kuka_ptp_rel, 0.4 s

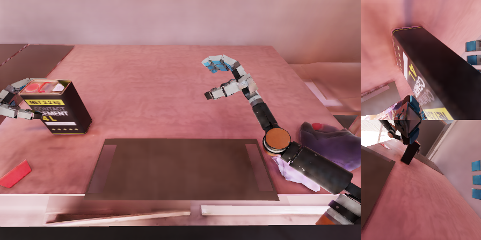R joints 140 -90 34 56 -82 -31 -15, 659 -117 250, 3 83 -56, -98 14 15, 137, tips -101 -35 149, -160 -195 131, -132 -216 127, -103 -234 125. L joints -131 -35 -36 36 -33 54 89, 653 565 152, 9 -80 -59, 98 18 -10, 131, tips -103 39 146, -151 196 133, -118 207 134, -87 220 133. Torso joints 495. Base. Head 0 47. Camera 128 1 642, 68 -1 -73, -1 -100 1

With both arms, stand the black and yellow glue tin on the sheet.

R: GRIP(139.8)
L: PTP_REL {A1 -0.13, A2 -2.71, A3 -1.32, A4 -4.08, A5 2.23, A6 1.81, A7 -1.24}
L: GRIP(110.1)
L: SET_thumb({thumb_x 0.7, thumb_y 6.2, thumb_z -1.6})
L: SET_index({index_x 14.6, index_y -22.2, index_z 8.9})
L: SET_middle({middle_x 10.6, middle_y -17.4, middle_z 5.8})
L: SET_ring({ring_x 10.4, ring_y -18.6, ring_z 4.9})
